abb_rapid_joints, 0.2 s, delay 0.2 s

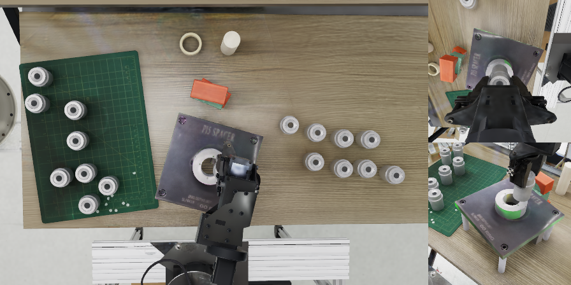R joints -14 -14 23 3 80 76, 233 -46 177, 1 2 -100, -100 1 -1, 29. Camera 311 2 866, -5 -5 -100, -1 -100 5
MoveAbsJ [-13.7,-13.9,23.5,3.0,80.3,75.7], vmax, fine, tool0;
g_MoveTo 29.4;

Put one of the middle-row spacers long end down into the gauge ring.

MoveAbsJ [-9.2,-15.7,24.6,2.5,79.8,80.2], vmax, fine, tool0;
g_MoveTo 0.0;
